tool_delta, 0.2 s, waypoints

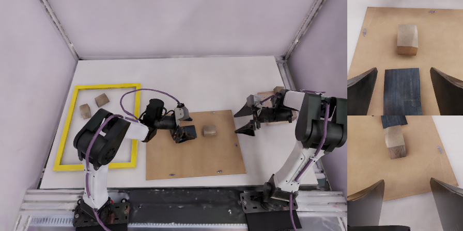R 250 788 427, -93 35 9, 10 1 100, 73. L 55 805 414, 96 26 8, 9 -2 -100, 85. Camera 856, -2 86 51, 100 3 0

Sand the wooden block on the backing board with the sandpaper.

R492496551509488494501 L482495501505502501499
